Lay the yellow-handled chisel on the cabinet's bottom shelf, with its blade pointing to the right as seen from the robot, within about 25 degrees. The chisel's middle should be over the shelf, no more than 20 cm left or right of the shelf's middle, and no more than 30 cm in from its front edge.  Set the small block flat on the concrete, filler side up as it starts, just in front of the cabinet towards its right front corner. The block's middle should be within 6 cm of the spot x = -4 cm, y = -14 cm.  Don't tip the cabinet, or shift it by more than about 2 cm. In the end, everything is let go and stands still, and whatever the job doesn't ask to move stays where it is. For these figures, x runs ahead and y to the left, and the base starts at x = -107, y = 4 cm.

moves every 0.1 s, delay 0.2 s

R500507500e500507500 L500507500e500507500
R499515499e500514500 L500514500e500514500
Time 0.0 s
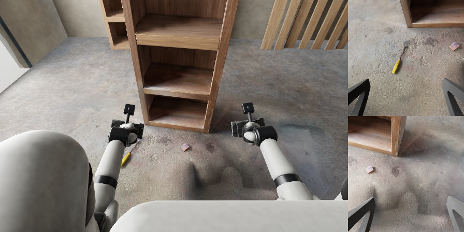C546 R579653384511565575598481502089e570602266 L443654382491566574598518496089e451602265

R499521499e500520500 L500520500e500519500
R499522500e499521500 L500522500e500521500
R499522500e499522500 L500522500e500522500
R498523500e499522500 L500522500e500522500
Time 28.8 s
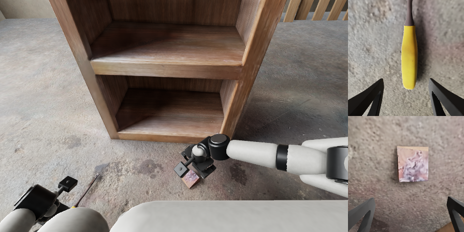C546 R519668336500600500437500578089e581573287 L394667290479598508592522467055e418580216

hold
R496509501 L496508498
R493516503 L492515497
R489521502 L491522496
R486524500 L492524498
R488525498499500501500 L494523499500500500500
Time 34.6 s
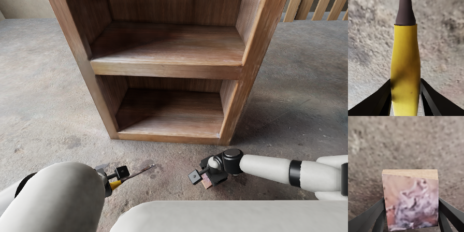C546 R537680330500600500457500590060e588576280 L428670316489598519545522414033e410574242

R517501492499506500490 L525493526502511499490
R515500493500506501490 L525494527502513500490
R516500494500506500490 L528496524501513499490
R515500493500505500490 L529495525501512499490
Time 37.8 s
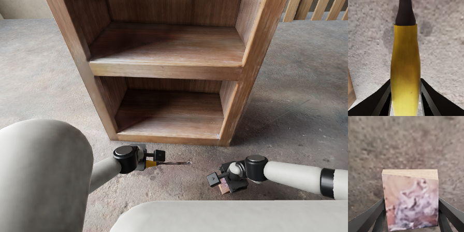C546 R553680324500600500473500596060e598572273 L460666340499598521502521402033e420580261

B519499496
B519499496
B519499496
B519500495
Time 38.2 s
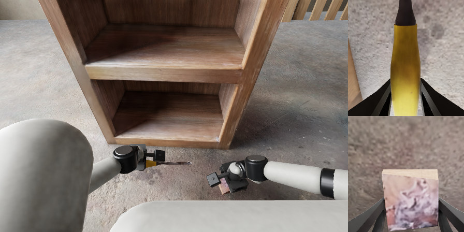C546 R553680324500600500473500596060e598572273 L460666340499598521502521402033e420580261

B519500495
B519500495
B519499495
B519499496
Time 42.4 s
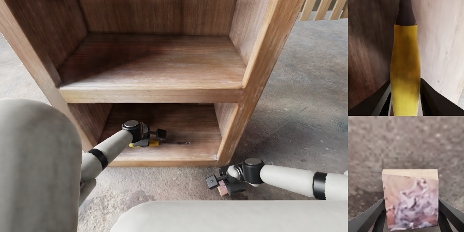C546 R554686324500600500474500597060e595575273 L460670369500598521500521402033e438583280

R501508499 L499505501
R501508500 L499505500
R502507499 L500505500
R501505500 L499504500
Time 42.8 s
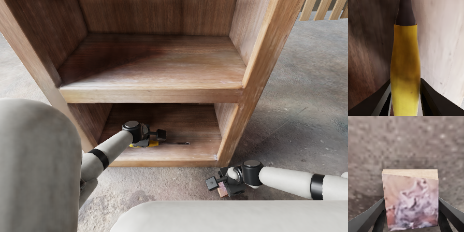C546 R553688323500600500474500597060e594577272 L460671369500598521500521402033e438583281

R502504500 L500503500
R502503501
R502503500 L499502500
R502503500 L499502500
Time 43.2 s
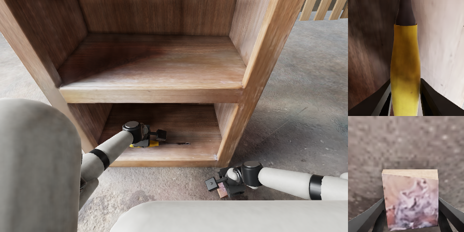C546 R553689323500600500474500597060e594577272 L460671370500598521501521402033e439583281

R502503501 L499502499
R502503500 L500502499
L499502499
hold
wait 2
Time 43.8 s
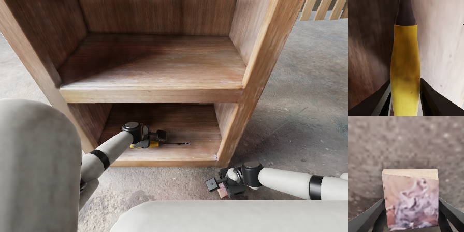C546 R554689323500600500474500597060e594577272 L460672370500598521501521402033e439584280

R500501500500499499525 L500501500501500500521
R500501500500499500525 L500501500501500500521
R499501499499500500522 L501501499500500499519
L499502499
L499502498
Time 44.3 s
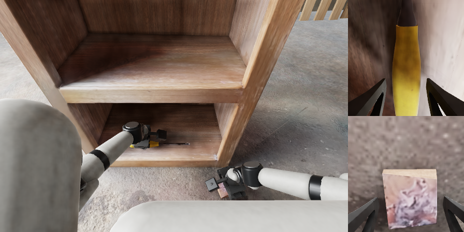C546 R554689323500600501473499596083e594577272 L460671370500597523501523403052e439584280

L501503498
L501503498
R501491500 L501491496
R501482499 L501479494
R499472500 L499474481
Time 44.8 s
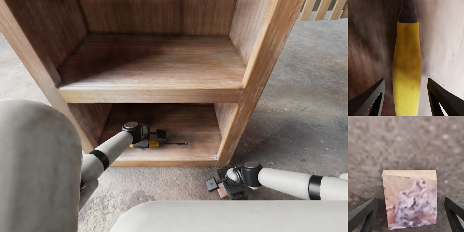C546 R554689323501600500473500596083e595576272 L460670370501597523501523403052e436583279

R500468502 L497476468
R501471502 L496489459
R501475501 L495500456
R501478499 L496502461
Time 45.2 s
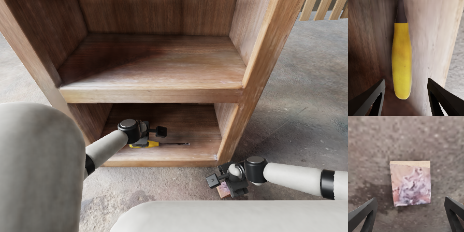C546 R553677323500600501473499596083e599571272 L461658361501597524501524403052e427580273

R500484499 L498501472
R500487499 L498499479
R499489498 L499499481
R498490498 L500501481
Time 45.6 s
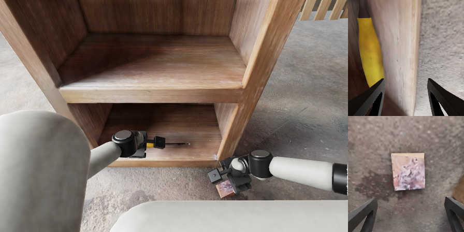C546 R554670323501600501473499596083e601566272 L460658349500597523501523403052e420577266

R499491499 L500502484
R499493498 L500501487
R499494498 L500501490
R499494498 L500501491
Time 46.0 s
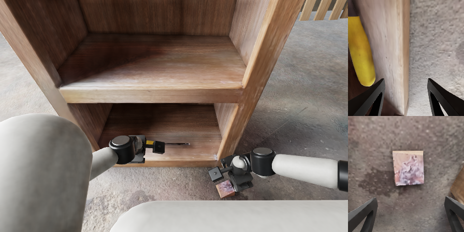C546 R554667323501600501473499596083e603564272 L460657343501597523501523403052e418575263

R499494499 L501502490
R498495499 L502502490
R498495498 L500502491
R498497497 L500502494
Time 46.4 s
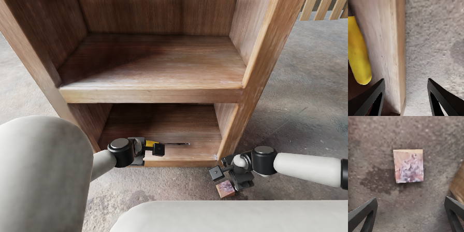C546 R554665324501600501473499596083e603562272 L460656340500597523501523403052e416574261

R499498498 L500502496
R498499498 L501502497
R498499498 L501502498
R498499498 L501502498
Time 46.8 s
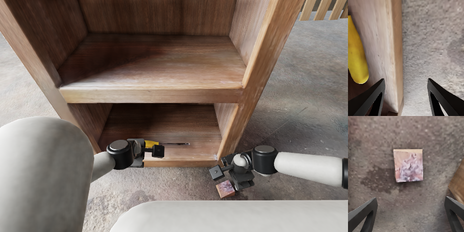C546 R554665323501600501473500596083e603562272 L460656339500597523501523403052e416574261

R498499498 L501502498
L501502499
hold
hold
hold
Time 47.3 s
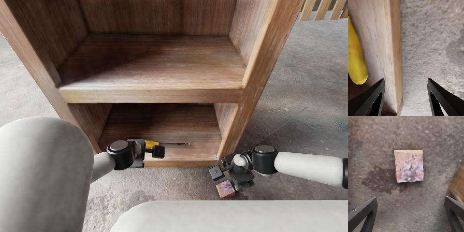C546 R553664323501600500473500596083e603562272 L460657339500597522501522403052e416574261

hold
hold
hold
hold
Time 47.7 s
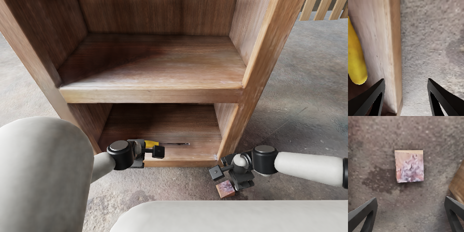C546 R553664323500600500473500596083e604562272 L460657339500597522501522403052e416574261

hold
hold
hold
hold
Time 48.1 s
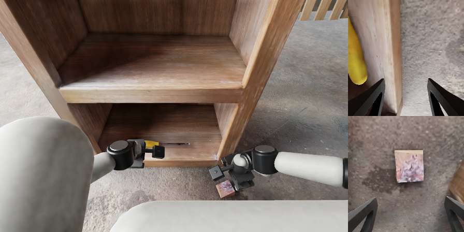C546 R553664323500600500473500596083e604562272 L460657339500597522501522403052e416574261

hold
hold
hold
hold
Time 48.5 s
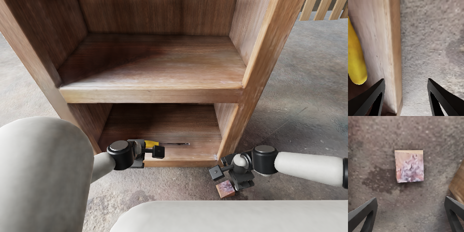C546 R553664323500600500473500596083e604562272 L460657339500597522501522403052e416574261

done
